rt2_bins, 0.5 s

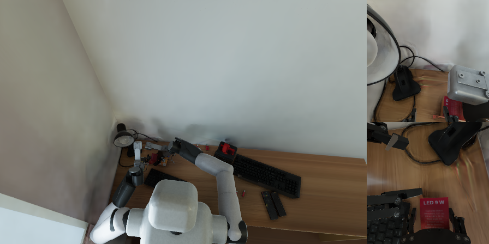R 437 188 49, 1 51 -86, 99 -12 -5, 66. L 410 261 137, 70 10 -71, 14 -99 0, 58. Camera -89 -8 1362, 54 2 -84, 9 -100 3

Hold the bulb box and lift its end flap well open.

0 128 129 125 127 128 128 35 128 128 128 128 128 128 46
